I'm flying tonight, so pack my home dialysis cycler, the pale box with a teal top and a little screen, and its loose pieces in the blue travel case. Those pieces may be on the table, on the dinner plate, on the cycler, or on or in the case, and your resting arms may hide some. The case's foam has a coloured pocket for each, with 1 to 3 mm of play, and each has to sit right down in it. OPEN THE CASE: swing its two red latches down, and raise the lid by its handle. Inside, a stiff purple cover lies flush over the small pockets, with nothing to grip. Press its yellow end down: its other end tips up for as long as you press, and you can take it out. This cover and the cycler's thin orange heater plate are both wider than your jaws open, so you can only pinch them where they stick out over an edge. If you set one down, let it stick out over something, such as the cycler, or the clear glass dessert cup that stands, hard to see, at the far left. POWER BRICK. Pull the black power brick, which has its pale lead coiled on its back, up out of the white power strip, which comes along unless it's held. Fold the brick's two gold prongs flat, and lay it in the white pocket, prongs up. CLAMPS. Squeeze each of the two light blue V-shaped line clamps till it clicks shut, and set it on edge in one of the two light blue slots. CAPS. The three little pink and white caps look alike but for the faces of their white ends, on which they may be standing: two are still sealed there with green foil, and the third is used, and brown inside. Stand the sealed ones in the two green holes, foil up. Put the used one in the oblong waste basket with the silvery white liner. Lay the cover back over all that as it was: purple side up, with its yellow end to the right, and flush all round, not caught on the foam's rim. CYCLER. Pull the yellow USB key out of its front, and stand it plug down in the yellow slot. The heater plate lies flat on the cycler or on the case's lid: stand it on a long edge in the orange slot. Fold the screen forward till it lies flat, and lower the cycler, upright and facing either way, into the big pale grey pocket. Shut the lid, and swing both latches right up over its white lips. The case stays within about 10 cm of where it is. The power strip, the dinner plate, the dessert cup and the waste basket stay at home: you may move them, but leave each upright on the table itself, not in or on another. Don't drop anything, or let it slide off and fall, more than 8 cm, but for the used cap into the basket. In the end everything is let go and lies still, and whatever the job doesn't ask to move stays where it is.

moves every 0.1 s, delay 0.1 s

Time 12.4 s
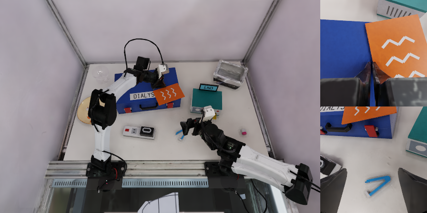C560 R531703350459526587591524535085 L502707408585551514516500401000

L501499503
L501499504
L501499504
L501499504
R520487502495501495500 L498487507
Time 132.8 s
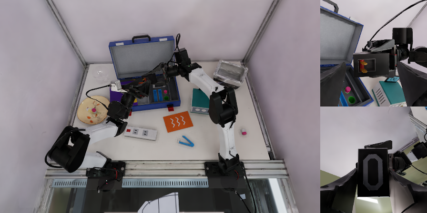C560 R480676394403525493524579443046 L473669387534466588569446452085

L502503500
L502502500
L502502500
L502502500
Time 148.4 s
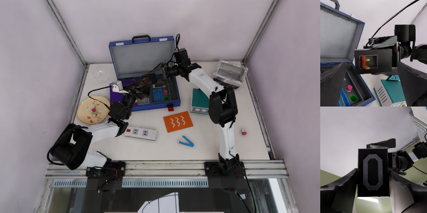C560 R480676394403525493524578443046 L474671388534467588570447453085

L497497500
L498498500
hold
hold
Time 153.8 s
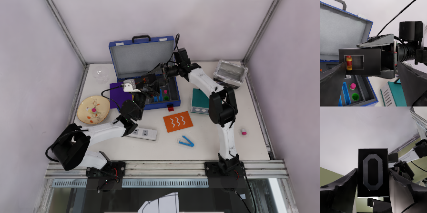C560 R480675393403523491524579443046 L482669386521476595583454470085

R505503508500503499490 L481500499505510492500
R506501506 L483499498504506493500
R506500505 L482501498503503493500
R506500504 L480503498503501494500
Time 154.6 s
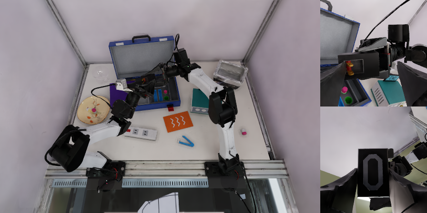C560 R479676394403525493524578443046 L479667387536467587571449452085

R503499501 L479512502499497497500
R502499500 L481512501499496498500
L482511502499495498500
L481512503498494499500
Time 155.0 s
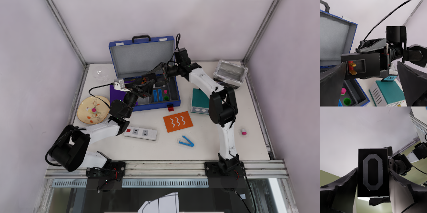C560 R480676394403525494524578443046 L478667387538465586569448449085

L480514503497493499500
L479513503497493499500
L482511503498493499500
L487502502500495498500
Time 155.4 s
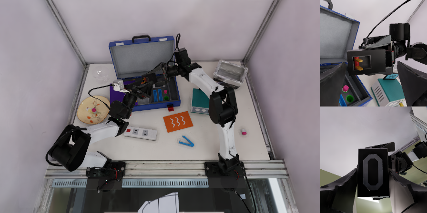C560 R480676394403524493524578443046 L476669387538466586569448450085

L492497501501496498500
L495496500501497498500
L497498500
hold
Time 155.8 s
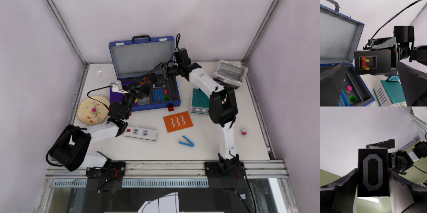C560 R480676394403524493524578443046 L473670388533466588570447453085

hold
hold
L502500499
L502501499
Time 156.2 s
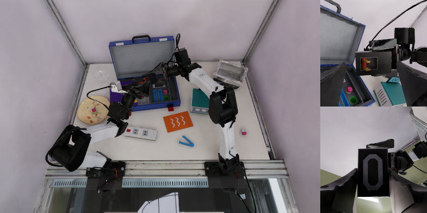C560 R480676394403524493524578443046 L473670388532466588571447453085

L502501499
L502501499
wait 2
L507500496497497504500
L512499492496493507500
L514499492495492508500
L512501497494490509500
L508502505494488510500
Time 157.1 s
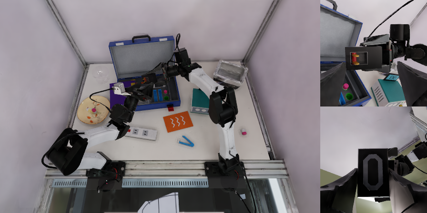C560 R480676394403524493524579443046 L477669383532468589572448455085

L504501507495489508500
L502500510497492506500
L502502512498494505500
L502501513499496504500
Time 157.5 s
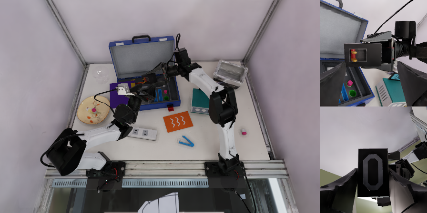C560 R480676394403524493524579443046 L478670383526472593578450463085

L506501513499497504500
L507500512500498503500
L507497511
L506495509
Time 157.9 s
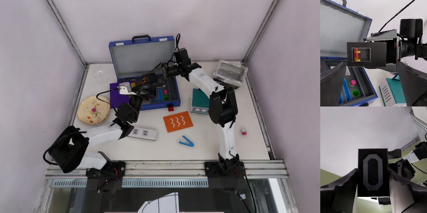C560 R480676394403524493524579443046 L479672385524475594580451466085

L504492507
L504489506
L503490506
L504489505
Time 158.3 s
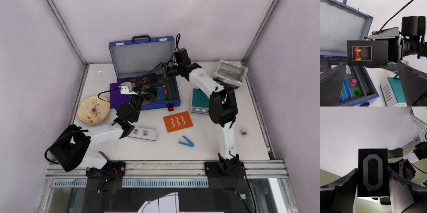C560 R480676394403524493524578443046 L480673386525476594581451466085

L503492504
L501496503
hold
hold
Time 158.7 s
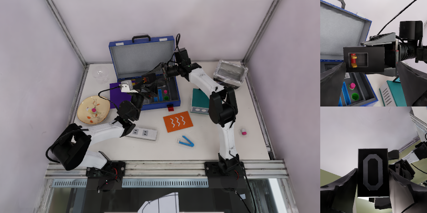C560 R480676394403524493524578443046 L480671387524474594581452466085

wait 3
L503499499
L506498498500501500500
L508497497
L508498498
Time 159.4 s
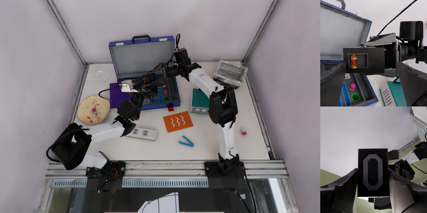C560 R480676394403524493524578443046 L480670387523474594581452466085

L509499497
L510501498
L509501499
L511500498
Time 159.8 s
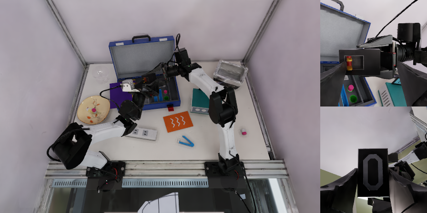C560 R480676394403524493524578443046 L482669387523473594581452467085

L512500498
L513499498
L515499498499503500500
L516498498499504500500
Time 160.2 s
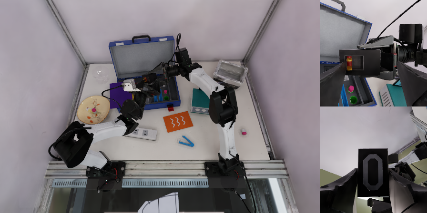C560 R481676395403524493523578443046 L483669388521474594582452469085

L515498497499505500500
R498501499 L514498496500505501500
R497501498 L513498495500506501500
R497501498 L513498494500506500500
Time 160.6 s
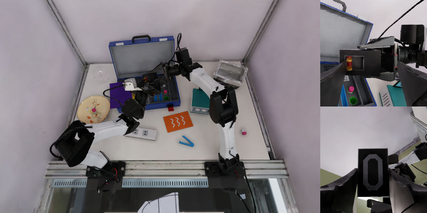C560 R481676395403524494523579443046 L483669389519474595583452471085

R497501498 L513498494500506500500
R497501498 L513498494500506500500
R497501498 L513498495500506500500
R498501498 L512499495500506500500
R498501498 L512499495500506500500
R497501498 L511499495500506500500
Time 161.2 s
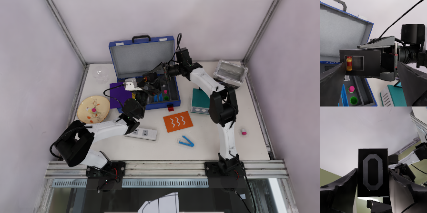C560 R481676395403524494523579443046 L483669389519475595583453471085

R498501498 L511499495501506499500
R498501498 L510499495501505499500
R497501498 L510499495501505499500
R497501498 L510499495501506499500
R498501498 L510499495501505499500
R497501498 L510498495501505499500
R497501498 L510499495501505499500
R498501498 L510499495501505499500
R498501498 L510499495501506499500
R497501498 L510499495501505499500
R497501498 L511498494501505499500
R497501498 L512498493501505499500
R497501498 L513497492501505499500
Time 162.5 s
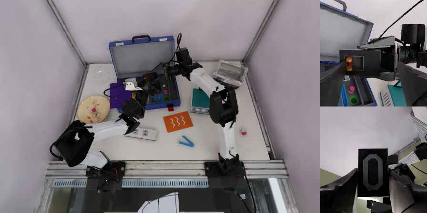C560 R481676395403524494523579442046 L484669389519475595583453471085

R497501498 L514497491501506499500
R497501499 L514497491501506499500
R497501500 L515497490501506499500
R497501500 L515497491501506499500
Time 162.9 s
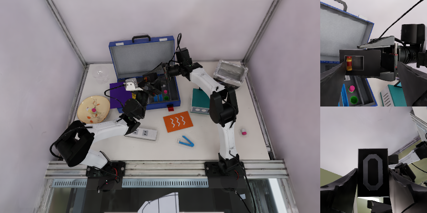C560 R482676395403524493523578442046 L484669388518475595584453472085

R497501500 L515497491501507499500
R497501501 L514497492501507499500
R497501501 L514497492501508499500
R497501501 L514497492501508499500
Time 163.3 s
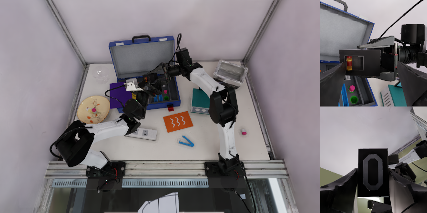C560 R482676395403524493523578442046 L484669388517475595584453473085

R497501501 L514497492501508499500
R497501501 L514497492501508499500
R497501501 L514497492501508499500
R497501501 L514497492501508499500
R497501501 L514497492501508499500
R497501501 L514497492501508499500
R497501501 L514497492501508499500
R497501501 L514497492501508499500
R497501501 L511497492501507499500
R497501501 L508497493501507499500
R497501501 L508497493501507499500
R497501502 L507497492501507499500
R497501502 L505498492501507498500
R497501502 L503498492501507498500
R498501502 L502498491501507498500
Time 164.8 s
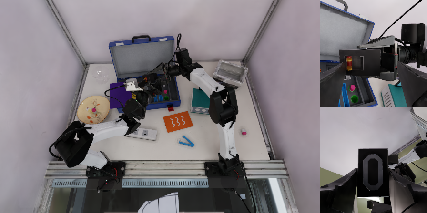C560 R481676394403524492524578442046 L484669388517476596584454473085

R498501502 L500498491502507498500
R499501502 L499498491502507498500
R499501503 L499499492502507497500
R500501503 L501499492502507497500
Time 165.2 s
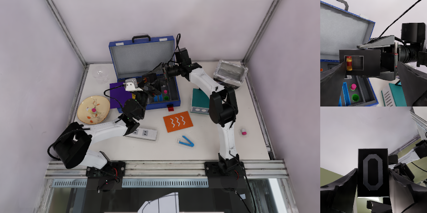C560 R481676394403523492524578443046 L483668387518477596585454473085

R501501504 L501499493502507497500
R501501504 L502499493502507497500
R501501503 L502499493502507497500
R501501504 L502499493502506498500
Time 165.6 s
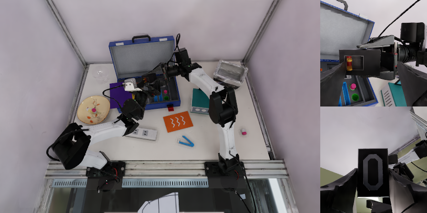C560 R480676394403523492524579443046 L483668387519477595584454472085

R502501504 L503499495502504498500
R502501504 L503499497502503499500
R503499500 L497500501
R504496497499498502490 L485505508499491501500
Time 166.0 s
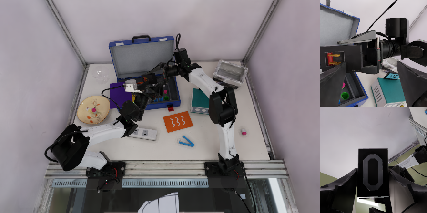C560 R480677395404526496524579443046 L488666383532472591577452458085

R505496497499497502490 L481510511497488502500
R505496497499497502490 L482512511496488503500
R505496497499497502490 L483512511496488503500
R504496497499498502490 L484510510496489502500
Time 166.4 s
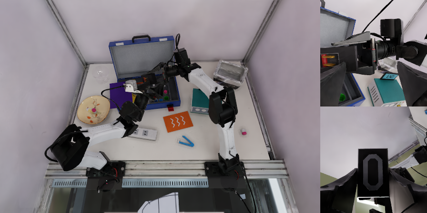C560 R479677395404526496524579443046 L488665382532471590576452457085

R503497497 L487510509496491502500
R502498498 L490509507497494502500
R502499499 L495508504497496502500
R502499500 L497507503498497502500
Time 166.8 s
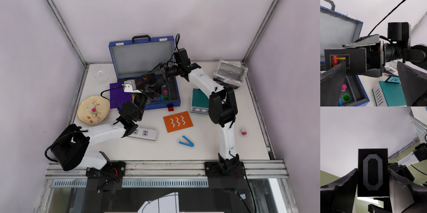C560 R480676394403525494524579443046 L485666384526472592579451462085

R502499499 L497507503498498502500
L497507503498498502500
R501499499 L497506503498498502500
R501497499 L497504502498498501500
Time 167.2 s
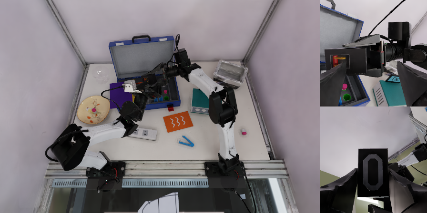C560 R480677394403525494524579443046 L486667384527472592579452463085

R501497499 L497504502
R501496499 L497503502
R501496499 L497503502
R501496499 L497503502
R501496498 L497502502
R500496498 L498502501
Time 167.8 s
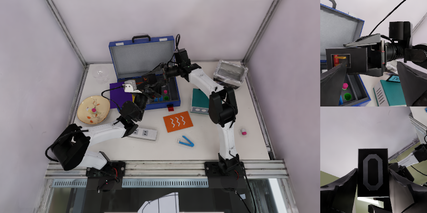C560 R480677395403525495524579443046 L485667384526473593580452464084

R500496497 L498501501
R499497497 L502497498
L511490493504506498500
R498503502 L513488492505507497500
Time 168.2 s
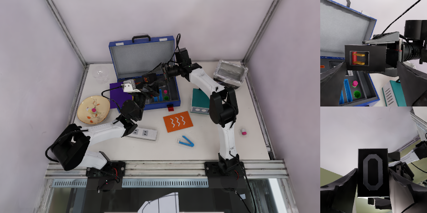C560 R481675394403523493523579443046 L481671387519479596584453473084

R498505503 L512488493505507497500
R498505504 L510488494505506497500
R499505504 L508490495504505497500
R499505504 L506493496503504498500
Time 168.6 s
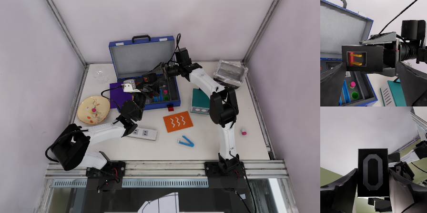C560 R481675394403523493523579443046 L482670386521477595583453470084

R499505504 L503497498
R499504503
R499504502
R500503502
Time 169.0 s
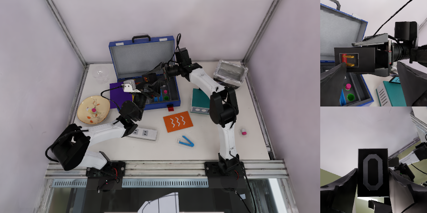C560 R481676394403524494523579443046 L484667385524473593581452465084

R500502501 L499502501
R500502501 L499502501
hold
L502500500
L505499500
L505499500
L504498502
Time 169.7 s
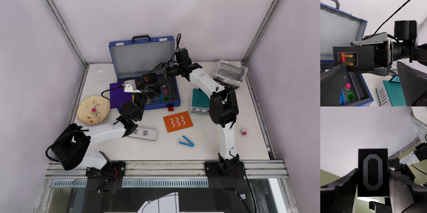C560 R481676394403524495523579443046 L485668385525474593581453465084

L503496504
L501495507
L501493509
L500491508501498498500
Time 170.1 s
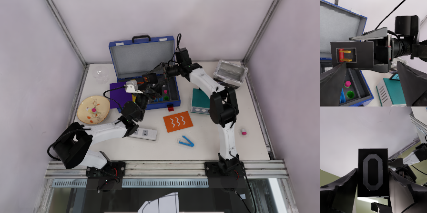C560 R481676395403525495523579443046 L486670385526475593581453465084

L501489506
R498500498 L501488504
R498500497 L501488504
R498500498 L501488504
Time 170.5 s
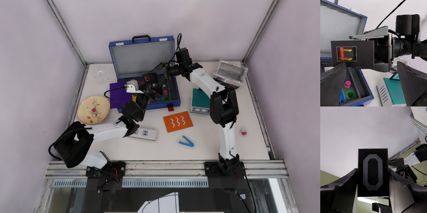C560 R481676395403525496523579443046 L486671386526475593581453465084

R498500498 L501489504
R498500497 L500493503
R498501497 L500496501
R498501497 L500496501
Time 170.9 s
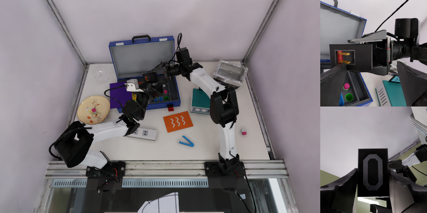C560 R481676396403525496522579443046 L487669386525475594581453466084

R498501497 L499496501
R498501496 L499496500
R498501496 L499496500
R498501496 L500496500
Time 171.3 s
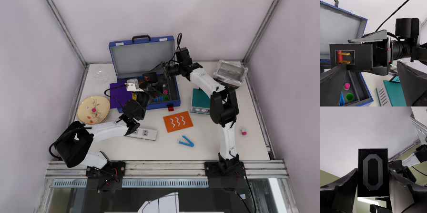C560 R481676396403525496522579443046 L487669387524475594582453466084

R499501496 L500496500
R499501496 L500496500
R499501496 L500496500
R499501497 L500496500
R499501497 L498495494
R499501497 L496493489
R499501497 L490493488
R499501497 L485493486501501498500
R499503500 L479496491502503497500
R500504502 L475499496503505495500
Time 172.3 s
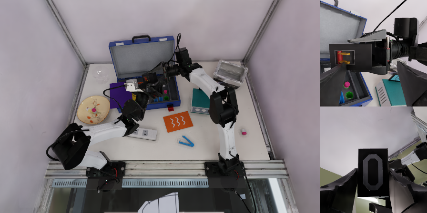C560 R480675394403523493523579444046 L486668385525476594581453466084

R503504505 L478500499504504495500
R503504505500502498490 L478500501504504495500
R504503507 L485507497503507496500
R505501509502503499490 L488517496500508498500
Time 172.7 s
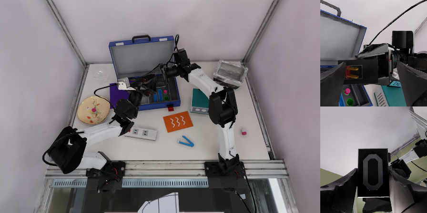C560 R479676392403524491525577442046 L479664387525469592577449462084

R505497510503504500490 L492521496498507500500
R504494509504503501490 L495520494498507500500
R503493508504503501490 L496519494498506500500
R503493507504503501490 L493522495497506500500
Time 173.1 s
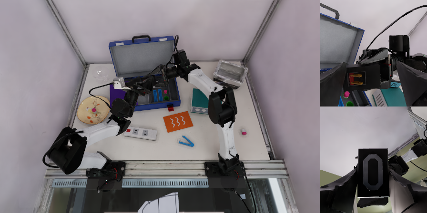C560 R479678392404525490526577441046 L476663388528466590574448457084

R502494506503503500490 L492523496497505501500
R501494504503502500490 L492523497497505501500
R500494501 L495523496496504501500
R499494500 L498523495496504502500
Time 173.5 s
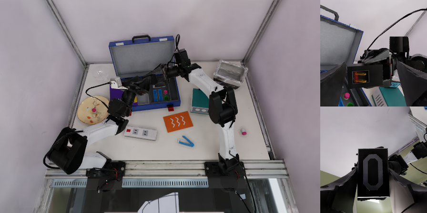C560 R480678394403525493524578442046 L473663389531464588571447453084

R500495499 L500524494495503502500
R500496498 L500525495495502503500
R500497498 L499526495494501503500
R500497498 L498526496494501503500
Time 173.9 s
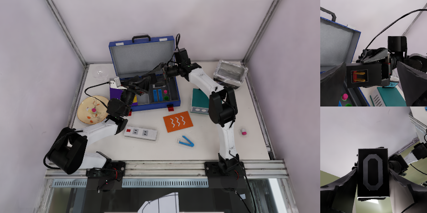C560 R480677395403525494524578443046 L474663388532463587569447451084

R500497498 L498523497495500503500
R500497498 L499513498497500502500
R500498498 L499505499
R500497498
